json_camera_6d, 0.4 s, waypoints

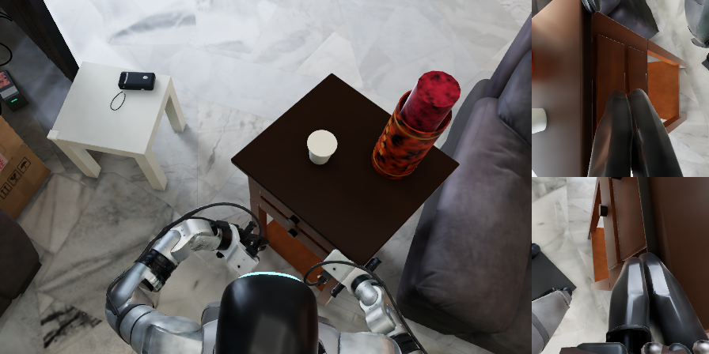R 171 186 1060, -25 -34 91, 65 -75 -11, 0. L -6 146 1020, 74 19 64, -52 76 38, 0. Camera 1780, 0 -40 -92
{"right": {"position": [0.171, 0.186, 1.060], "rotation": [-0.719, -0.561, -0.411, 0.649, -0.754, -0.106], "gripper": 0.000}, "left": {"position": [-0.006, 0.146, 1.020], "rotation": [0.416, 0.614, -0.670, -0.524, 0.765, 0.376], "gripper": 0.000}}

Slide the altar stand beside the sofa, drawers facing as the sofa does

{"right": {"position": [0.217, 0.169, 1.056], "rotation": [-0.698, -0.613, -0.370, 0.709, -0.667, -0.232], "gripper": 0.000}, "left": {"position": [-0.006, 0.146, 1.020], "rotation": [0.416, 0.614, -0.671, -0.523, 0.765, 0.376], "gripper": 0.000}}
